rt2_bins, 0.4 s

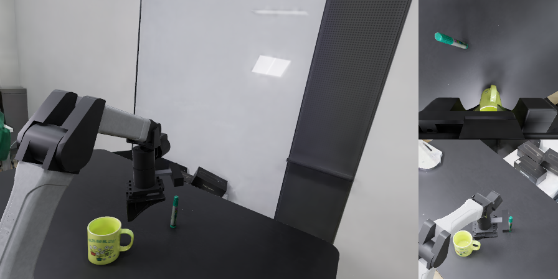R 378 87 129, 10 -3 -99, -68 -73 -5, 40. Camera -99 -365 559, 86 43 -28, 48 -87 14

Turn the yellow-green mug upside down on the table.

0 132 116 126 143 147 115 116
